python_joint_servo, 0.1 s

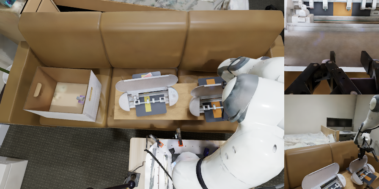R joints -17 33 -13 -127 23 158 -54, 461 -293 295, 3 0 -100, -11 99 0, 50. Camera 155 203 1242, 26 4 -96, 0 -100 -4
arm.servo_j([-0.302, 0.578, -0.221, -2.213, 0.397, 2.755, -0.949])
arm.gripper.move(0.050)

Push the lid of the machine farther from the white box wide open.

arm.servo_j([-0.311, 0.598, -0.222, -2.215, 0.400, 2.767, -0.954])
